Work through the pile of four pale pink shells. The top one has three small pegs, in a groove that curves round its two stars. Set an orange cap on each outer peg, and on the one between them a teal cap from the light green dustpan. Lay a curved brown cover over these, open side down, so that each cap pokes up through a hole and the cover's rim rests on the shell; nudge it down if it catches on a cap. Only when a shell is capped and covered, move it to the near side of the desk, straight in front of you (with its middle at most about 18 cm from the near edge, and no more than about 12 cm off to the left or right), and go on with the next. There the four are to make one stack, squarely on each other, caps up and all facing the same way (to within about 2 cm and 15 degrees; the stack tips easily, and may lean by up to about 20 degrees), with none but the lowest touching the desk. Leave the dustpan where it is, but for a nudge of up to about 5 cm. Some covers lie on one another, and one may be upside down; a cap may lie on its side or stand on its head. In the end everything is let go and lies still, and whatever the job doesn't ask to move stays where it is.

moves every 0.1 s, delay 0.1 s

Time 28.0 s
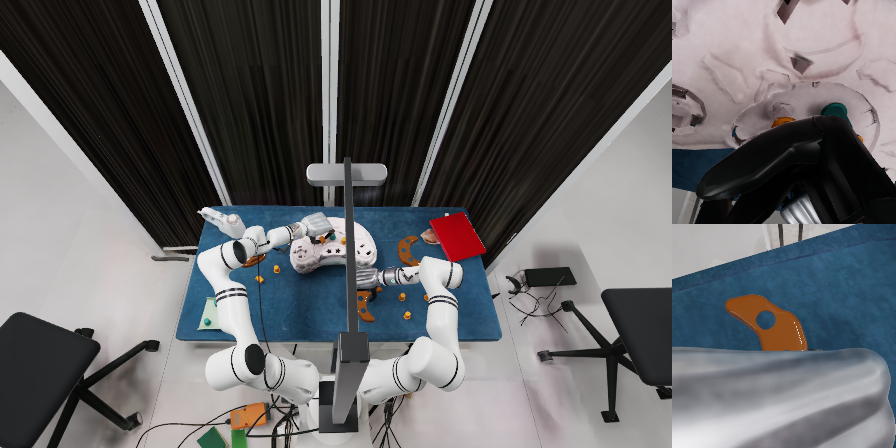C556 R529817375489586451404504529062e575714349 L491785419521597486583490555016e435695352

R500508500 L498503502498500507490
R500504500500500500491 L498505501498500504490
R500502500501500500491 L500505501
R500500500501500500466 L499504501500499500504
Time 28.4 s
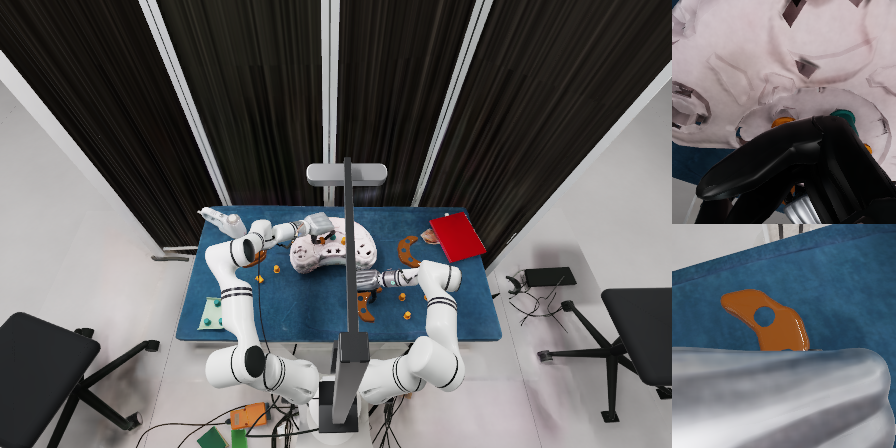C556 R529819375489586451404504529062e575717349 L491786419513598483584498555016e439693353

R499500500500501500469 L499502500
R500500501500501500485 L499501500499499500520
R500499502500500500485 L500499500499500500520
R500488501500502500485 L500499501500500500509
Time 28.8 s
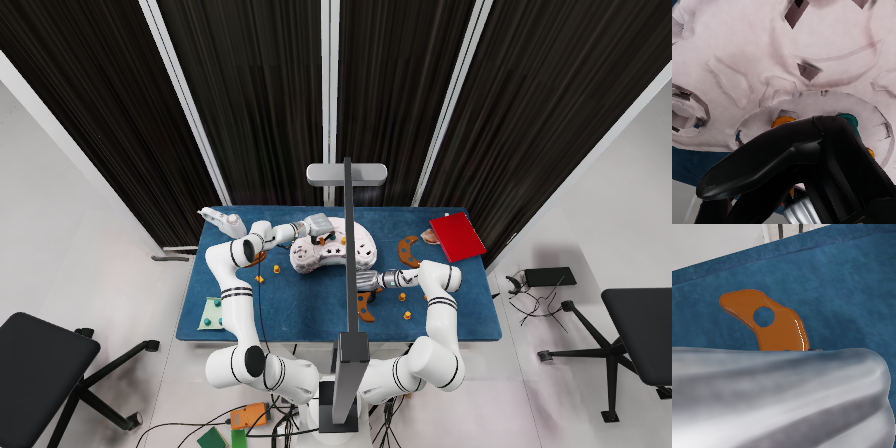C556 R529820375488586451404504529048e576715349 L491787419513598482583498555022e439694353

R500477500500503500490 L500500501500500500505
R499467501500505501490 L499493500499499500505
R500464502500506500490 L498487499499498499500
R500462501500506500490 L498483501499497499500
